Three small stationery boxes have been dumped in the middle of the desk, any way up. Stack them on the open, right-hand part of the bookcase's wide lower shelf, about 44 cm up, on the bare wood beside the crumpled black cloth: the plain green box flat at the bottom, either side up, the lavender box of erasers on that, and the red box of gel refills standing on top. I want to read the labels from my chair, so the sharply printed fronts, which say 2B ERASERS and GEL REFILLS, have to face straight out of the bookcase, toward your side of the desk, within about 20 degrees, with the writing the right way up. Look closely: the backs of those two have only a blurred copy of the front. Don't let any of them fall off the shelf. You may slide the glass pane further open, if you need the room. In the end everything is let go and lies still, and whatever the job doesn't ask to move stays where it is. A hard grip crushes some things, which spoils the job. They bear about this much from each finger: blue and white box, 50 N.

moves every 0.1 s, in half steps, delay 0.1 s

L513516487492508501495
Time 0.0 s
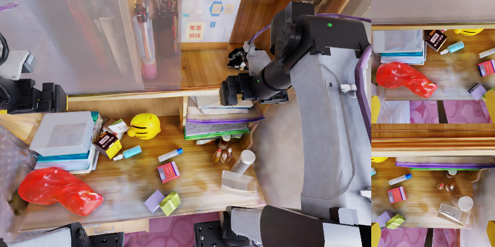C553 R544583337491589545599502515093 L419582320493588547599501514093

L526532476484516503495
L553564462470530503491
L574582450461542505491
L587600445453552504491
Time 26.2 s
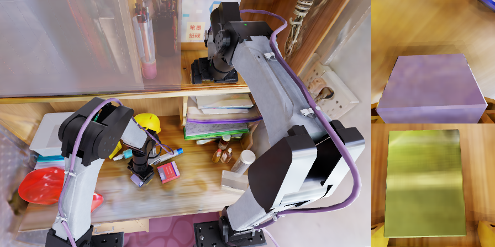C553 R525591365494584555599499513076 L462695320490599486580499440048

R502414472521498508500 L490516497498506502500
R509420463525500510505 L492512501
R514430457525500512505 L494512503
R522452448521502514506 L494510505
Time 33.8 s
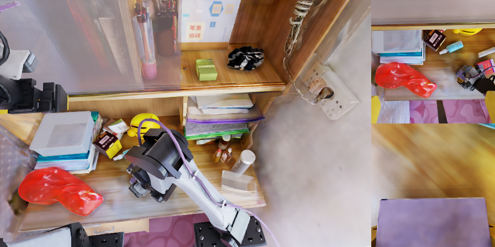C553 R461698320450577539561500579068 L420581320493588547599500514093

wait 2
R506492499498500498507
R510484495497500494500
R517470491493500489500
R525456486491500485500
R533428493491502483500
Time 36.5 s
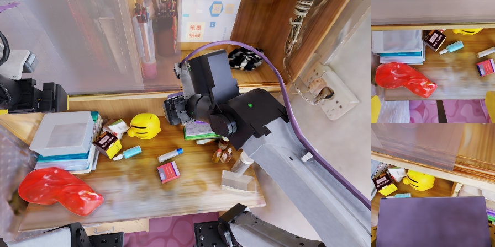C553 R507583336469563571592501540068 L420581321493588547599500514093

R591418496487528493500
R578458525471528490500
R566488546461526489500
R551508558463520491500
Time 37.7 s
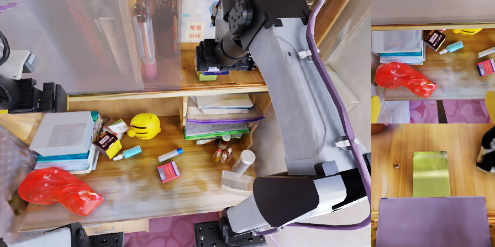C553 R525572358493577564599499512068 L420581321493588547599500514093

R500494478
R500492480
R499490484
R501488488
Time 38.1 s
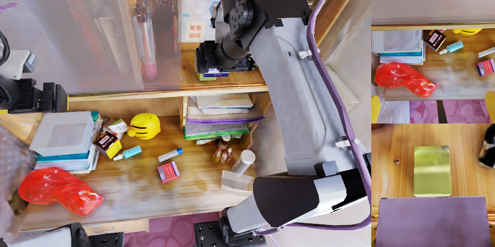C553 R525573357492578562599500513068 L420581321493588547599500514093

R501488492
R502488494
R502488496
R500492498
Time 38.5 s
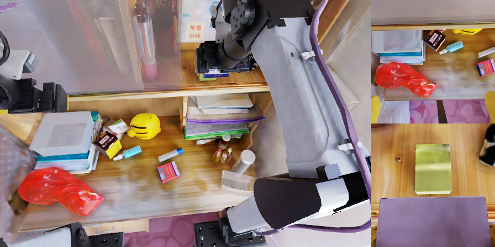C553 R525572356491578562599500514068 L420581321493588547599500514093

hold
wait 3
R497502512
R496504524
R493506538
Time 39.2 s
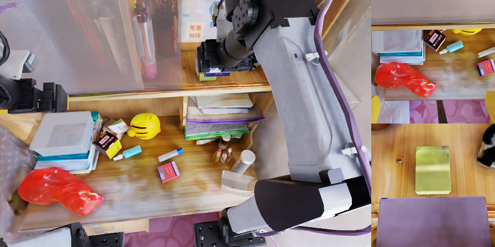C553 R525570356491577564599500514068 L420581321493588547599500514093

R492516551
R491530563494500499500
R492534570494500499500
R492530572
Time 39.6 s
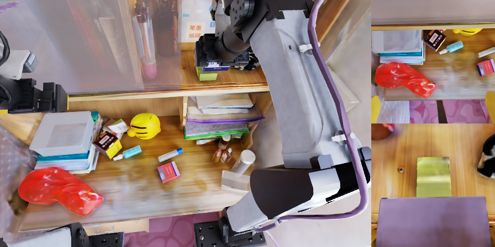C553 R524571362491577563599500514068 L420581321493588547599500514093

R492526572
R492524572
R492524574
R492522576
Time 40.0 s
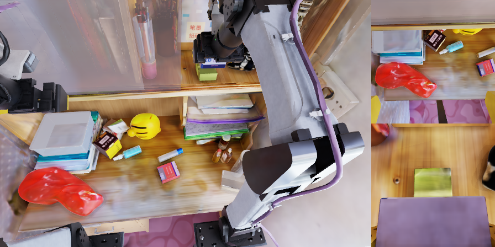C553 R524573369491578562599500514068 L420581321493588547599500514093

R490520573506500501500
R491528557
R494536542
R497542532502500500500
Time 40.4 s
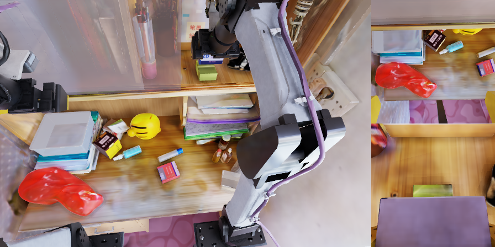C553 R523575375491577563599500514068 L420581321493588547599500514093

R498546522
R498530518502500500500
R501520514
R501508512506500502500
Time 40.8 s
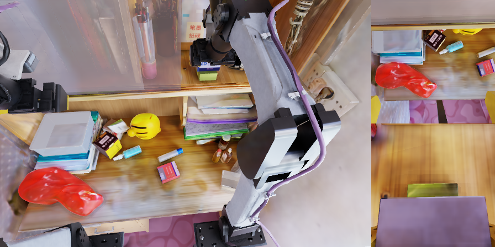C553 R522582376492580560599500514068 L420581321493588547599500514093

R501510510
R501508510
R499508508
R499506508504500500525
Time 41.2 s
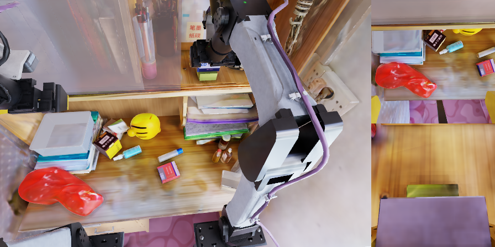C553 R523583376491579560599500514068 L420581321493588547599500514093

R501506508504500500525
R502508504500500500514
R502512500
R503504488496500500500
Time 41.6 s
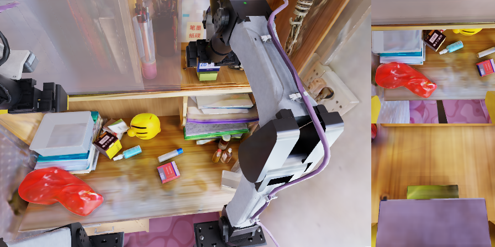C553 R523583376491579561599500514092 L420581321493588547599500514093

R506496478494500499500
R507478466
R508464453494500498500
R507450444496494498500
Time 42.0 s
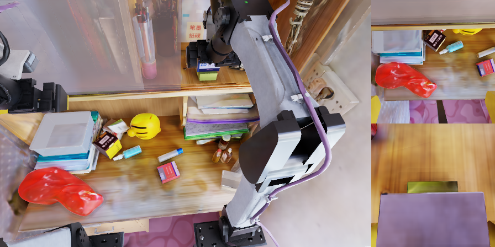C553 R523581374491579560599500514092 L420581321493588547599500514093

R505444436496488496500
R517472413491478491500
R531502394483472489500
R545544371475468484500
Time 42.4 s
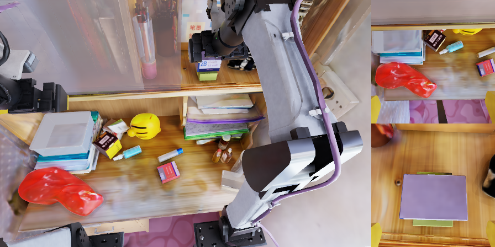C553 R525571364488578562598497521092 L420581321493588547599500514093

R550572362469464481500
R533602368468456477500
R518616381468448475500
R488636407468436469500
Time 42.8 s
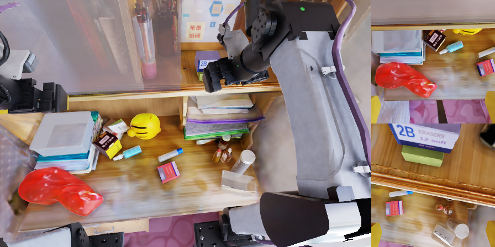C553 R533582343488585551592490538092 L420581321493588547599500514093

R468646429469428467500
R445646457475420464500
R430642478481412460500
R422636491489412461500
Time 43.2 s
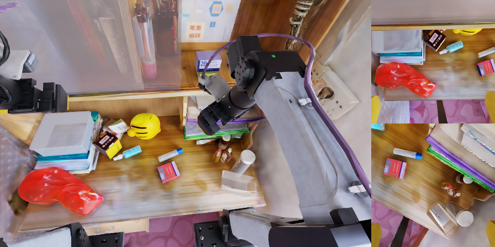C553 R526605331486594530569487572092 L420581321493588547599500514093

R426640498493414461500
R428654502491418461500
R430664502489420463500
R431666504491424467500
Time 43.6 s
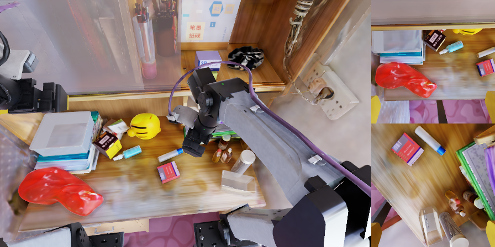C553 R513626328491598520528483595092 L420581321493588547599500514093

R433664506490428473500
R433664512490432479500
R432664516489434483500
R438664517489440487500
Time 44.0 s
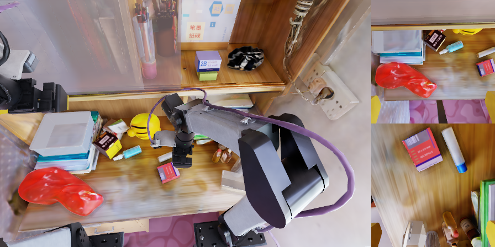C553 R502650330496599511491489599092 L420581321493588547599500514093

R443666513487446491500
R457654504487456491500
R464640497487464493500
R473604492488474497500
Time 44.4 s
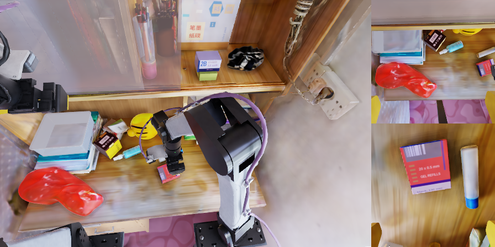C553 R496674332500600504469496595092 L420581321493588547599500514093

R483580485488482497500
R494554479488488497500
R498538478488492495500
R500528474488494495500
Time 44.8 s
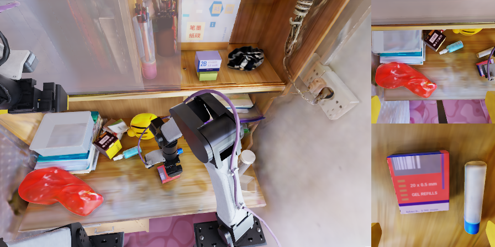C553 R493681334498600504463495593092 L420581321493588547599500514093

R502526472488496495500
R505528468487496493500
R507528466487496493500
R506524470489496493500
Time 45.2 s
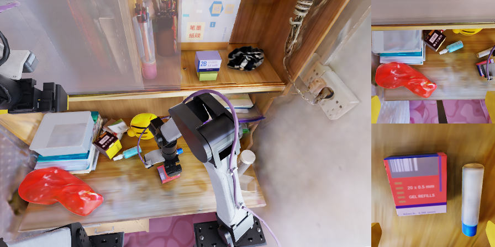C553 R493683333499600503462496592092 L420581321493588547599500514093

R508514479490498495500
R507506487494500498500
R509502489
R509502491
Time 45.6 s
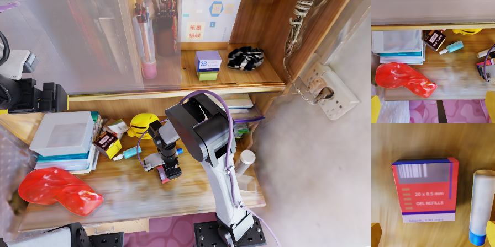C553 R492684331499600501461498592092 L420581321493588547599500514093

R509502491
R509502491
R507502493
R506502495
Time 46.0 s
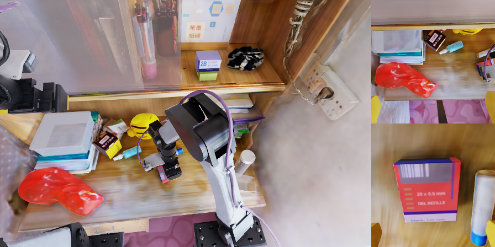C553 R493684331500600501461499592092 L420581321493588547599500514093

R504502496
R504502496
R504502498
R504502498
R504502498
R502502498
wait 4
R500508500500498500495
R498518500502498500495
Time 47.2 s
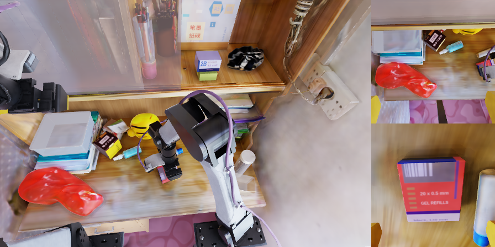C553 R493685330500600500461501592090 L420581321493588547599500514093

R496526500
R494530505
R487528515508498505500
R484526521509498507500
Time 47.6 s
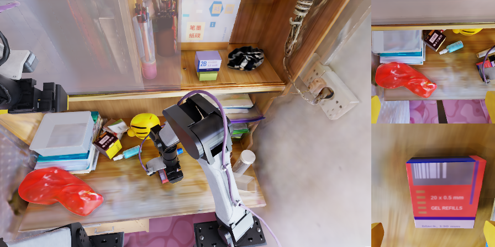C553 R495689328503600496461505592087 L420581321493588547599500514093

R482526521511498507500
R482526521511498507500
R484526521509498507500
R482526521509498507500
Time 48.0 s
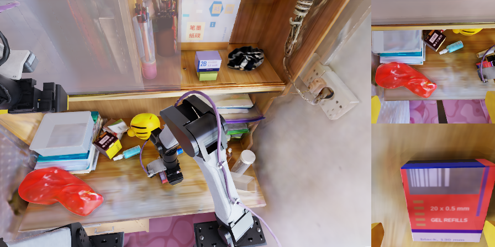C553 R495694328503600496461505592087 L420581321493588547599500514093

R484526521509498507500
R484530519509500507500
R487530517508500505500
R489532513506500504500
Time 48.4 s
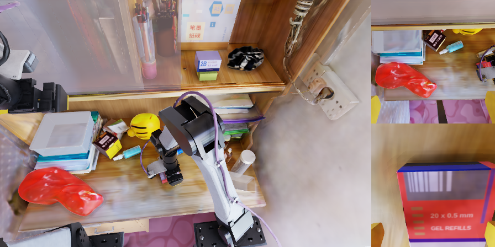C553 R495695328503600496461504592087 L420581321493588547599500514093

R489532513506500504500
R489532513506500504500
R489532513506500504495
R489532513506500504495
R491532511506500504491
R491532509504500504491
R491530507504500502491
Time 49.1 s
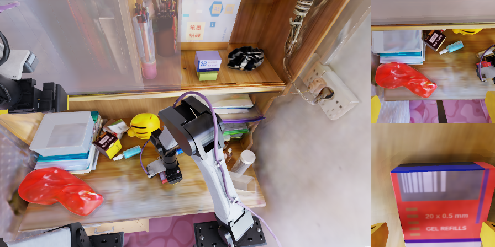C553 R495695329502600498461502592075 L420581321493588547599500514093

R494530503502500502491
R494530501502500504491
R494530499500500504494
R496528496
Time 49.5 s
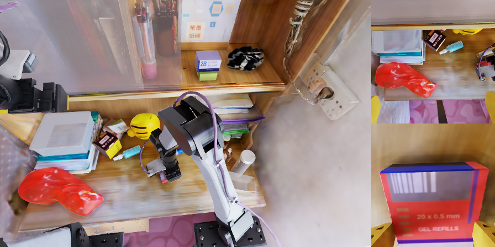C553 R494696330502600500461501592065 L420581321493588547599500514093

R496528496
R496528496
R496510496
R496492496
R496488498498500502517
R494484498500500502517
R492484503502500504520
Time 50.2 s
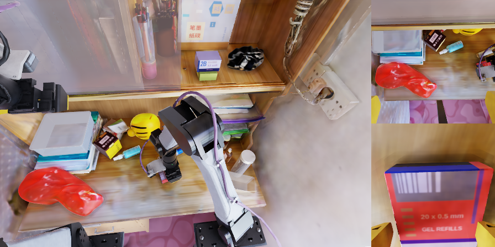C553 R495695329503600497461504592080 L420581321493588547599500514093

R489486513506500504510
R487488517508500505505
R484492521509500507500
R484496521509500507500
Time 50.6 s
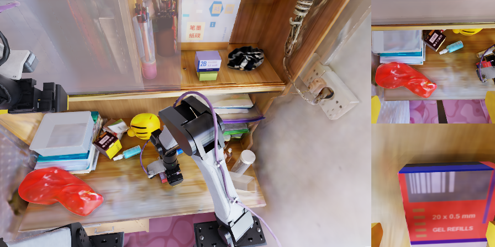C553 R495695328503600496461505592090 L420581321493588547599500514093

R484502521509500507500
R484506521509500507500
R484510521509500507500
R484516521509500507500
R484520521509500507500
R486524519508500505500
R486528519508500505500
R487530517508500505500
R489534517508500505500
R489532517508500505500
R489532517508500505500
R489532517508500505495
R489532517508500505495
R489532515508500505491
R489532513506500504491
R491532509506500504491
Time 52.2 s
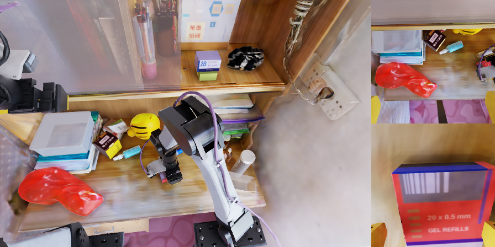C553 R495695329502600498461503592077 L420581321493588547599500514093

R492530505504500504491
R494530503502500504491
R494530501500500502491
R494530499500500502494
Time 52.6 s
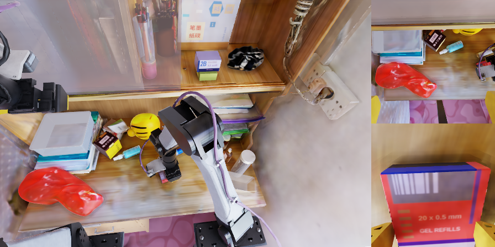C553 R494696330502600500461501592065 L420581321493588547599500514093

R496528498
R496528498
R494512498500500502505
R492494495500500502505
R492488497503500506520
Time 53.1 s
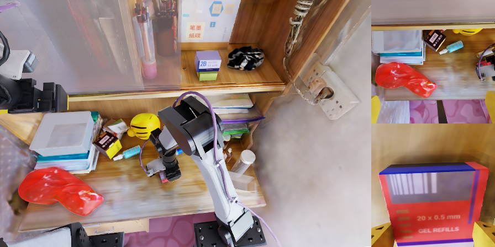C553 R494696330502600500461501592068 L420581321493588547599500514093

R492484499507500509517
R490482505511500511516
R485480515511500509508
R482480519511500509500
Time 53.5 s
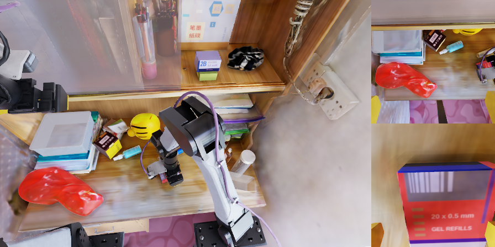C553 R495695327501600498461502592092 L420581321493588547599500514093

R482480521511500507500
R482480521511500507500
R482480523511500507500
R482480521511500507500
R482480523511500507500
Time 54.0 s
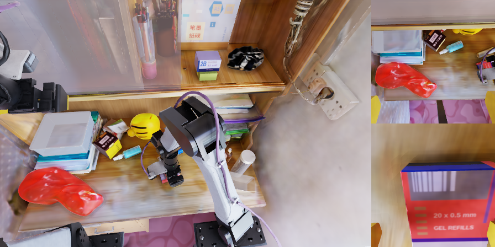C553 R495695327501600499461502592092 L420581321493588547599500514093

R482482523509500507500
R484486519507500507500
R489492513506500504500
R493496507
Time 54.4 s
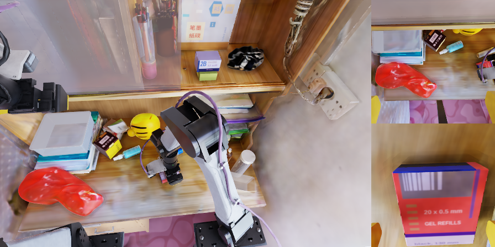C553 R494693329498600502461497592092 L420581321493588547599500514093

R496498504
hold
hold
hold
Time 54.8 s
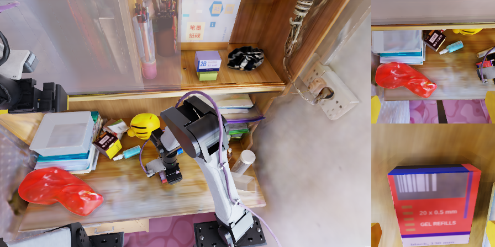C553 R493693330497600503460496592092 L420581321493588547599500514093

R500504500498500498500
R502510498
R502514498
R502520498496500496500
R502524498494500496500
R502530498494500496500
R507536493493500493500
R511542485491500491500
R511544485489500491500
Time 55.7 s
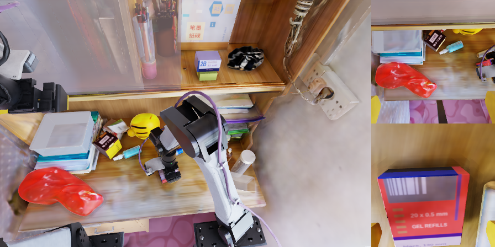C553 R492694331497600504460496592092 L420581321493588547599500514093

R511542489491502491500
R511536491491502493500
R513532487491502493500
R513528485493502493495
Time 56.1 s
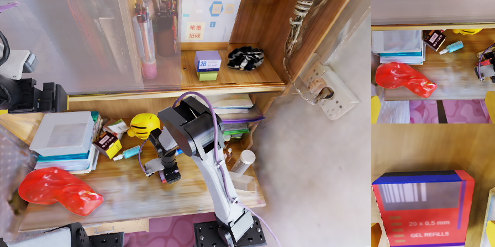C553 R492695331498600503460496592092 L420581321493588547599500514093

R513528485493502493495
R515530485493502493491
R513528485493502493491
R513524487493502493491
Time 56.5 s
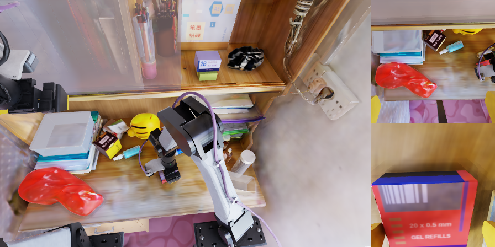C553 R492697330499600501460499592081 L420581321493588547599500514093

R506512495496502496491
R502504498498500498491
R504502496498500498491
R504502496498500498491
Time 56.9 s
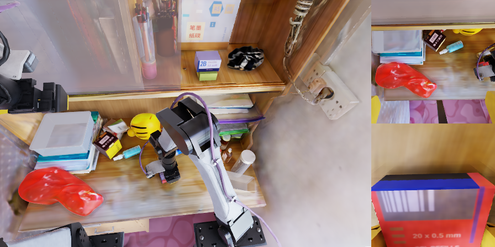C553 R493699330500600500461500592069 L420581321493588547599500514093

R504502496498500498493
R504502496498500498494
R504502496498500498495
R504502496498500498495
R504502496498500498506
R504502496
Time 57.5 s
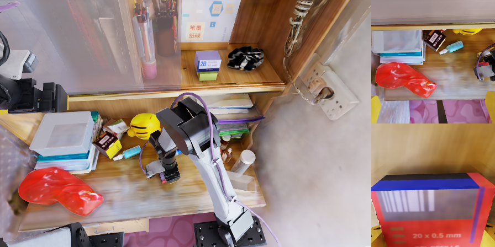C553 R493699330500600500461500592068 L420581321493588547599500514093

R504502496
R504502496
R502502494
R502500496
R502502496
R502502496
R502500496
R502500496
R502500496
R502500496
R502500496
R502500496
R507488491496500498500
R511474485494500496500
R513454483492502495500
R515434483493506493500
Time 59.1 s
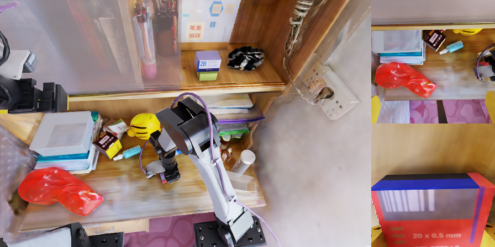C553 R494698328502600497461503592068 L420581321493588547599500514093

R510394495502516498500
R505362510512524503500
R504332518521534510500
R510320519525540512500
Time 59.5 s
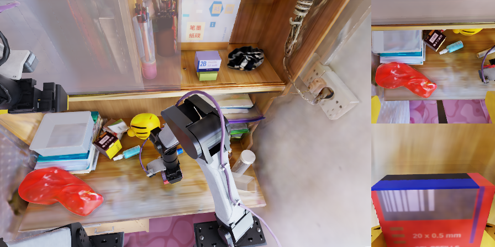C553 R495683327503600497469504595068 L420581321493588547599500514093

R523322508527546514500
R534326501527550516500
R540330499532556521500
R540330501536560527500
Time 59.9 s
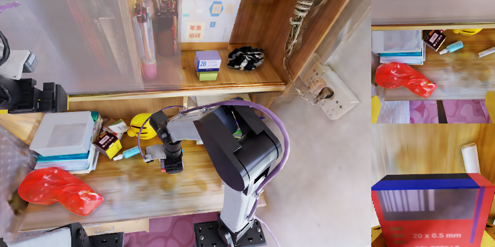C553 R498657327496599510491490599068 L420581321493588547599500514093

R536328507541562536500
R533326513545562542500
R531324519550562550500
R530322523554562555500
